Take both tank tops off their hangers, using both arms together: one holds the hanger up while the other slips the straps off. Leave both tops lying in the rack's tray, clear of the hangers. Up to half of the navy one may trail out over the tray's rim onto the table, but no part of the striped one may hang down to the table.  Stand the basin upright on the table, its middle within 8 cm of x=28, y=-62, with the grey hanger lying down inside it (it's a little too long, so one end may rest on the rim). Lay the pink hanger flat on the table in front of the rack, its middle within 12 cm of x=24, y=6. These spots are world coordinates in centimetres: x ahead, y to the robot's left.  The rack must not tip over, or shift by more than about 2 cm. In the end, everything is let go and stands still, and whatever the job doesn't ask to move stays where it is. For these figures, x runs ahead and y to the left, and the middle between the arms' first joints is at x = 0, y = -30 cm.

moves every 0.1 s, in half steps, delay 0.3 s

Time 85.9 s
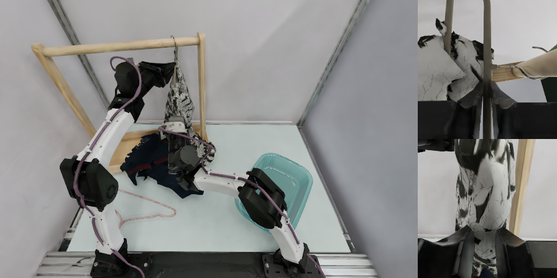C548 R471613389495461592600500506023 L465582426542487590502401484011

R495488472 L499452470513500498490
R495494475 L497452468513500498490
R495496475 L498450462513500498490
R498494475 L499448460513500498490
R498492472 L501446456513500498490
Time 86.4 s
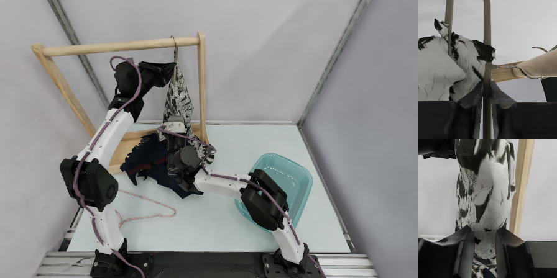C548 R471611386494460591600499507023 L465582426542487590502401485011

R499492474 L501446458513500498490
R500492478 L501450463515500497490
R500494483 L501454470515500497490
R501496487 L502460474513500498490
R500498490 L503456476515500497490
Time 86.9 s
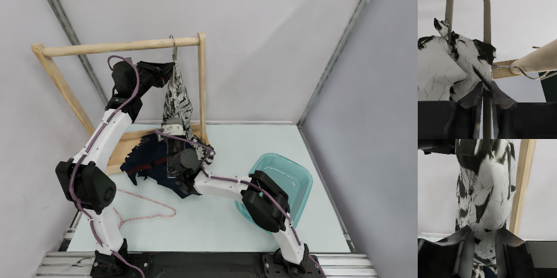C548 R470611384493460591600498507023 L465580423542488590502401485011

R500498490 L503456476516500499490
R500498490 L503458476515500497490
R500498493 L504460481513500498490
R501498497 L503466483512502499490
L505472487510502500490
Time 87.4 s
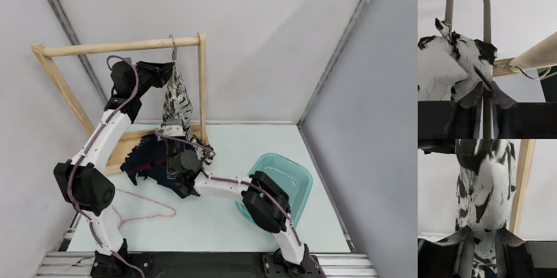C548 R470610383492459591600498507023 L465580422542487590502401485011

R499506503 L503480491507502500490
R498510504 L501488497
R498510504 L498496501
R498510504 L498498501
R498510504 L498498501
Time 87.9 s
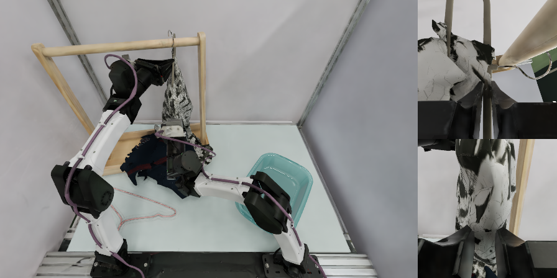C548 R471609381493458590600499508023 L465575420541483589501402480011

R498510504 L497498502
R498510504 L497498502
R498510504 L497498502
R498508504 L497498502
R498508504 L497498502
R498506504 L497498502
R497506502
R497506502
R497504502
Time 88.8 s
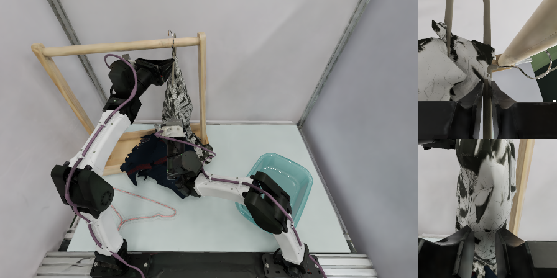C548 R471609381492458591600498507023 L466575420542482589501402480011

R498504501
R498504501 L502504503
R497504499 L502504503
L501504504
L498504504
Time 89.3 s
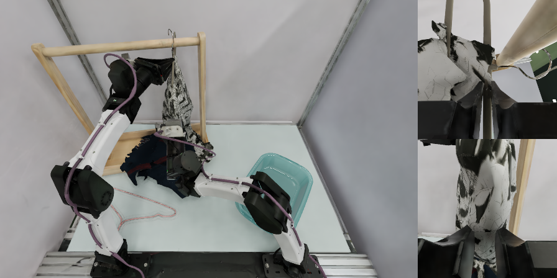C548 R470609381492459591600498507023 L465574419542482589501402479011

L498504504
L501506504
L501506504
R499504496506500501490 L501506502
R499506488511500502490 L500506500
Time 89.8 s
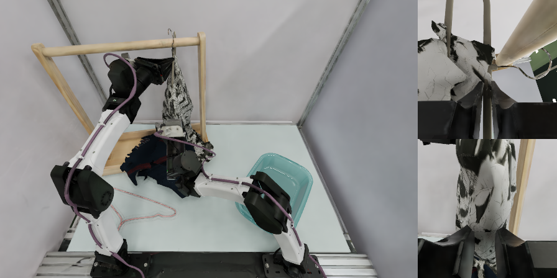C548 R470609381492459591600498507023 L466574419542481589501402479011

R501508480514500503490 L501506494
R499508474517500503490 L499506488496500501490
R500510464514500503490 L500512476488498501490
R498508455512500504490 L500516461480498499490
R498514455507498503490 L498526448472498498490
R499520460 L502532438464498498490
R501526470 L503544444462500497490
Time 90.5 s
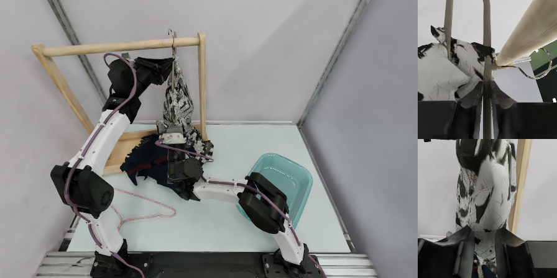C548 R471613378493454589600497507023 L466575418543483589501402480011

R503524479498502501490 L507554457460500498490
R501520484 L504564471460498498490
R502514489 L503564483466498499490
R502514492 L503564486467498498490
R501514494498500501490 L504558485472498498490
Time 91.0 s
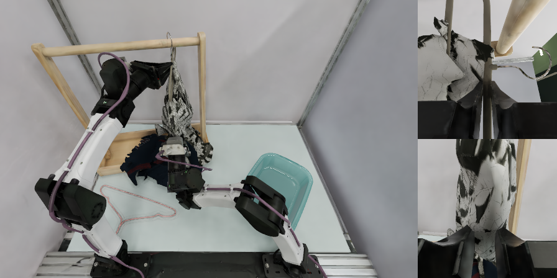C548 R471617373492453588600497508023 L465574410543492590501400491011

R499514496 L504554481472498498490
R499514496497500502490 L504552481472498498490
R499512496 L503550479473500499490
R499514496 L504554481473500499490
R499514496 L503552483476500500490
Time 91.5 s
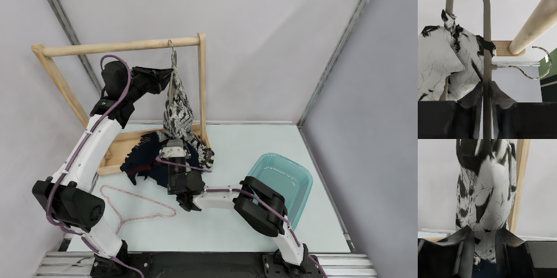C548 R471619373492455589600497507023 L466580408542502591500400502011

R499510496 L504548485478500500490
R497510495 L504544488480500499490
R497508495 L504540488483500500490
R497508495 L504540488483500500490
R498508497 L504538488483500500490
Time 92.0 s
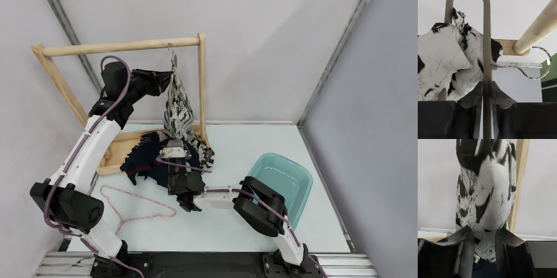C548 R471620373492455589600496507023 L465581407542505591500400506011

R499504498 L505532489486500500490
L503520493490500500490
L501512497
L498506501
hold
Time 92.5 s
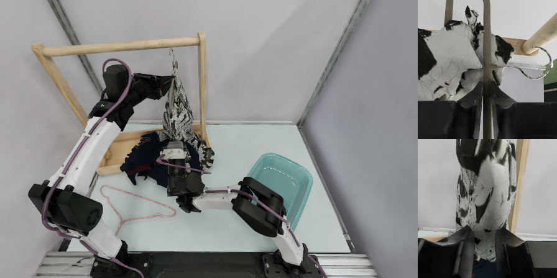C548 R471621372493455589600498507023 L466586406542511590500401513011

hold
hold
L500494483
L501488463
L504484439
L507478422
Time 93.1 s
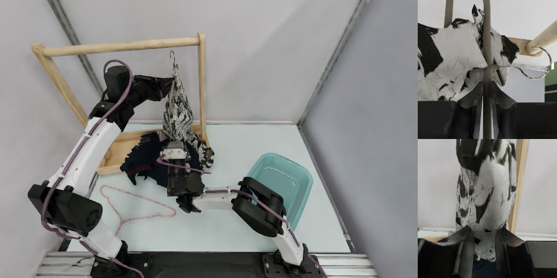C548 R471621372493455589600498507023 L466587405542513590499401514011

R505502507 L516478409
R506504513497504495490 L521480406
R504502509 L512486414
L509498424
L508504427
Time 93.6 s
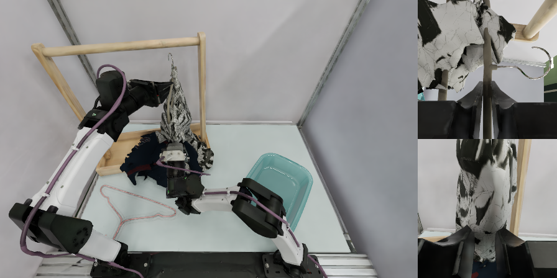C548 R470621371492455589600500508023 L467582391542511590499401512011

R501496497 L508506427
R501494497 L509504424
R501494497 L509502424
R501494497 L510502426
R501492497 L511504427494498502490
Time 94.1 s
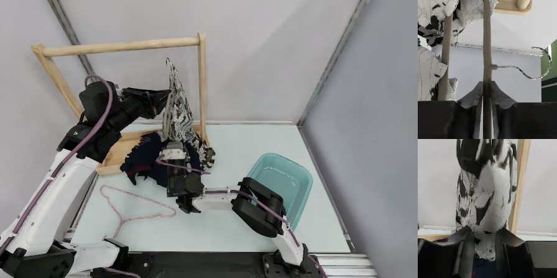C548 R470622372492457590600498507023 L468579375543510590499401511011

R501492497 L509506436492496503490
R501492497 L508510448492496503490
R501492497 L505514465491494504490
R499492496 L503516486491494504490
R501492497 L504514492493494505490
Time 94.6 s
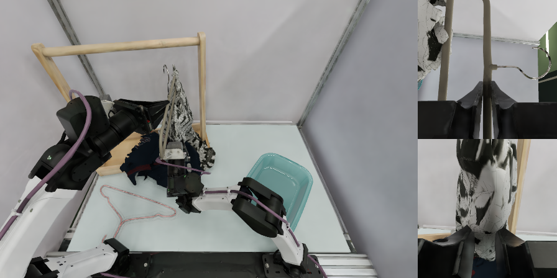C548 R470622372493457590600498507023 L471575355544508589498400509011

R501492497 L505510494493496505490
R501492497 L508508487495498503490
R501492497 L508506487495500503490
R501492497 L508504487495500503490
R501494497 L508500490
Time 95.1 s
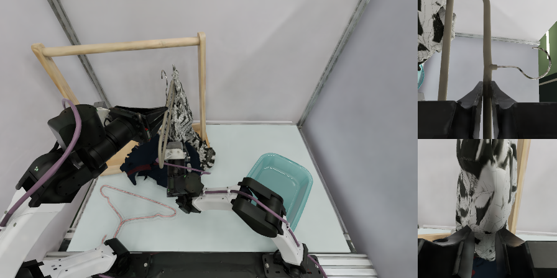C548 R470622372493457590600498507023 L470575350542509590499401511011

R501494497 L509498489
R501494497 L509492489
R501494497 L509490492
R502494499 L508488497
R500496500 L507488503
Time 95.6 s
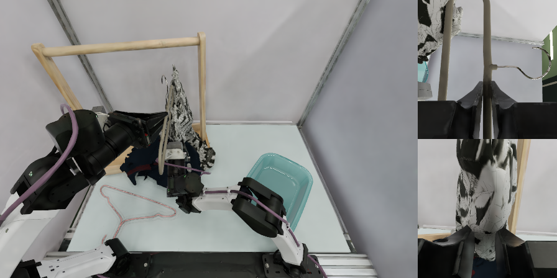C548 R470622372493457590600498507023 L471577346541512591501401513011

L507488503
L508488504
L508488504
L508490504
L508496504
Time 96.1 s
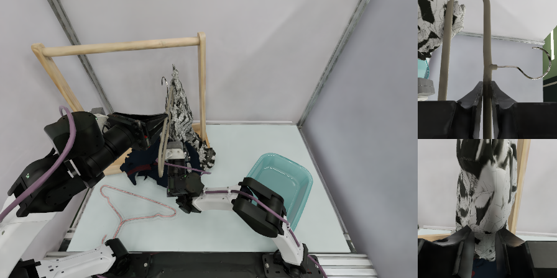C548 R471621372492456590600498507023 L471577345541512590501401513011

L507502503
L506504501
L506504501
L503504501
L503504501
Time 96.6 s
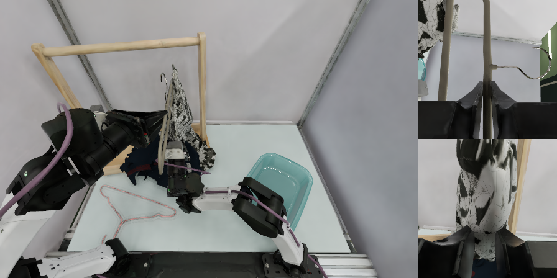C548 R470621372492456590600498508023 L471575346541511591500401512011

hold
L503504501
L503504501
L503504501
hold
hold
hold
L503504501
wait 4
L490482500
L478460500
R493504507499500496490 L460446501501498502490
R487508516499500491490 L442440503505492504490
R476514529498498482490 L428458505506486513490
R467522540496498476490 L423468504507482517490
R452536554495496467490 L414474508513478523490
R442552564490496461490 L408486514514474527490
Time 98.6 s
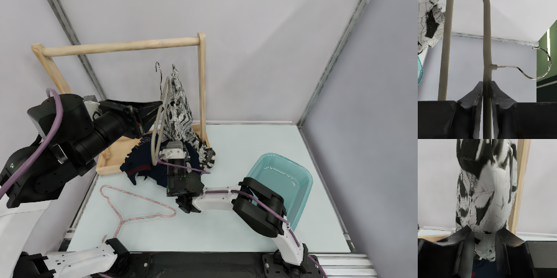C548 R470620372492456590600497508023 L466568349539512591500401513011

R430570567489494452490 L404496519516470530490
R425582568487494446490 L400494517517468532490
R442576549490494456490 L428490505515478526490
R441578545490496454490 L457488498514486517490
R440578543491496451490 L484484494511494509490
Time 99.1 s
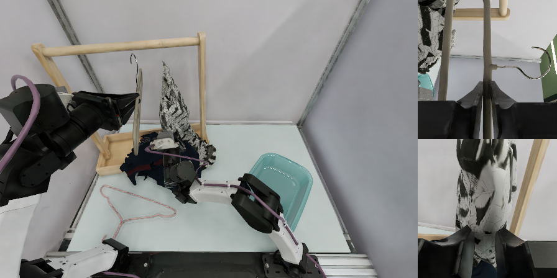C548 R464620380485458590598485509023 L451567353525512596510401510011

R431582547492498442490 L491484494509496506490
R427592550492498435490 L490480492511496505490
R427598542496498430490 L490480492509496503490
R429602538496498427490 L491480494509496503490
R433608536498498426490 L491484494508496502490
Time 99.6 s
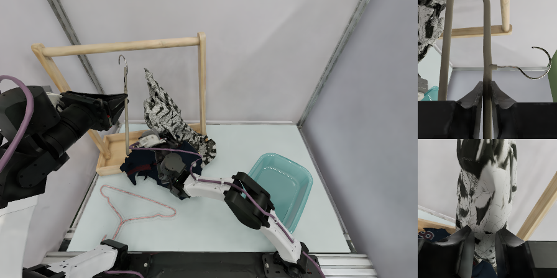C548 R452626387473465590592464514023 L445568354517511598517402508011

R436614534500500425490 L493488497
R438614530503500426490 L494494499
R440612526505500426490 L495500503
R445614523506498428490 L496504505
R449612518510496430490 L498506504
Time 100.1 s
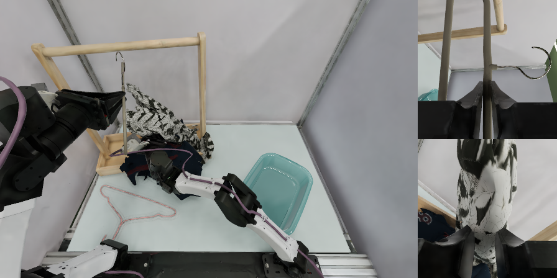C548 R437638392457477588571432517023 L444565353517506598518402503011

R466592511507498447490 L498506504
R472590509508498451490 L498506504
R477584509507500457490 L499506503
R477582509508500458490 L499506503
R484576508504502466490 L501504502
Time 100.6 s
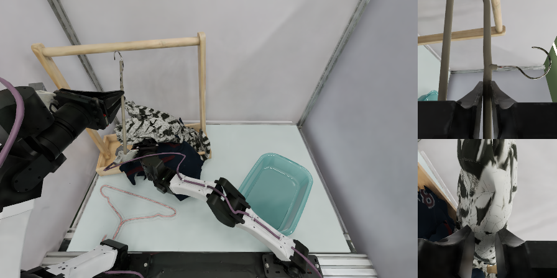C548 R428650394448488584544411514023 L444565353516506598518402503011

R488576508503502469490
R493572507502502472490
R494570509502502474490
R496570508503502476490
R497570509503502479490
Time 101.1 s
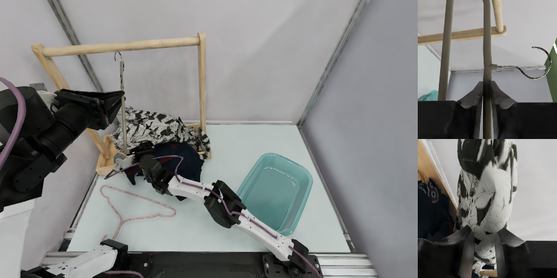C548 R425655395445491583530405510023 L444565353516507598518402503011

R497570509501502480490
R498570511501504480490
R500566510500504483490
R504562509498506487490
R506556508497506488490
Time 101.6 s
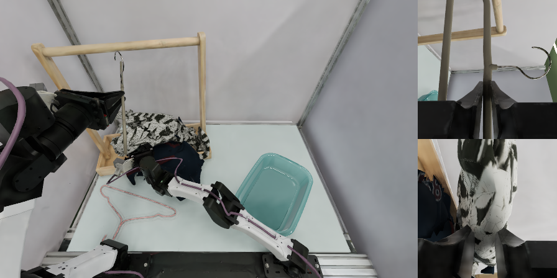C548 R423659395442494581520402507023 L444565353516507598518402504011

R507552510496506491490
R508552509494506492490
R508550509495506493490
R508548509495506493490
R508546509495506496490
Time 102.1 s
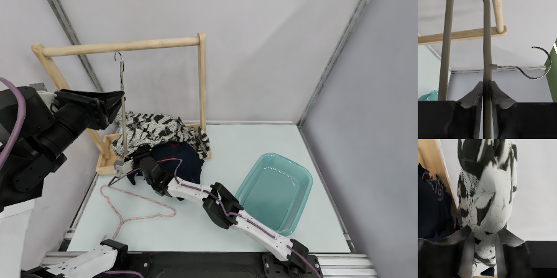C548 R422661395441495581516401505023 L444565353516507598518402504011

R511540512493506497490
R515532514493506500490
R518526519493508500490
R518524519493508500490
R518524519493508500490
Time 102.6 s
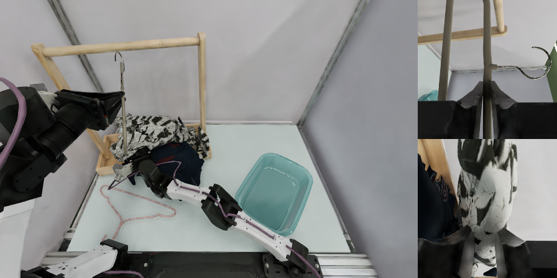C548 R420664393440495580513401504023 L444566353516507598518402504011

R518524519493508500490
R518524519493508500490
R518524519493508500490
R506520508494502499490
R496516498494496499490
R486512490494492499490
R476508483497488499490
R469504475497484499490
R461500468497480499490
R464496469497482499540
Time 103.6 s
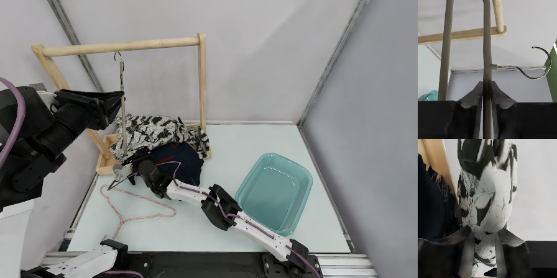C548 R420664393439495579513401504023 L444565353516507598518402504011

R467490469498484501540
R472482473501486502540
R472458473506486505507
R474442472509486506500
R475442474509488506500
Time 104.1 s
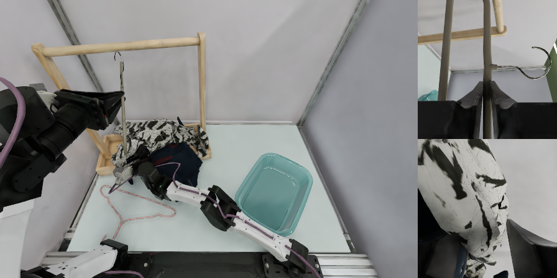C548 R418670392437501578511401509061 L444565353516507598518402504011

R486444473509488506500
R498444472509488506500
R524444471509488506500
R545438474509490506500
R561430473510492508500
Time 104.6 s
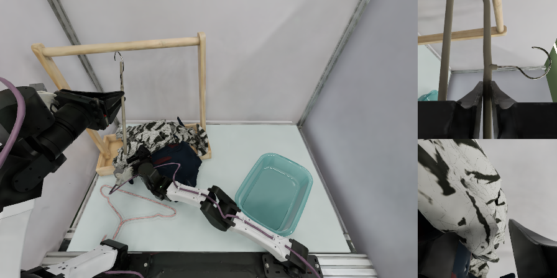C548 R418672391436501577511401510065 L444565353516507598518402504011

R571418476512494511500
R574406476512496514500
R568400475513498515500
R553396478514498517500
R541390479515498519500
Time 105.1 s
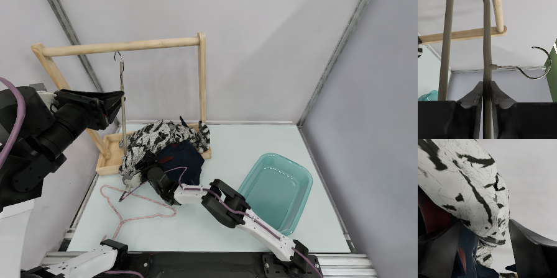C548 R429675385433506574505401513065 L444565353516507598518402504011

R534388479517498518500
R529386478517498518500
R523384480516498520500
R518382480516498520500
R515386480516498520500
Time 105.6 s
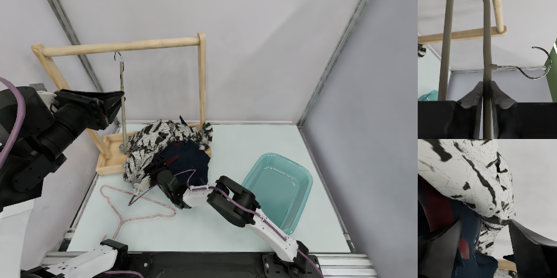C548 R437675382433508574504401514065 L444565353516507598518402504011

R516392477517498518500
R515396475517498518500
R511400478516496516500
R505402479516496516500
R501402480516496516500
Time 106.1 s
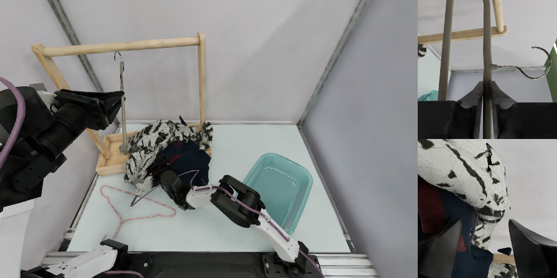C548 R441672380434507575505401514065 L444565353516507598518402504011

R498402482516496516500
R498406482516496516500
R498406482516496516500
R499410484515496514500
R498428487512496511500
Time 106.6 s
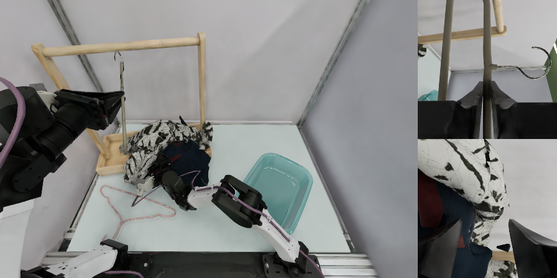C548 R442671380434506575506401513065 L444565353516507598518402504011

R496460491507496507500
R494494492
R494522495498498494500
R494528495497498492500
R493524497497498495500
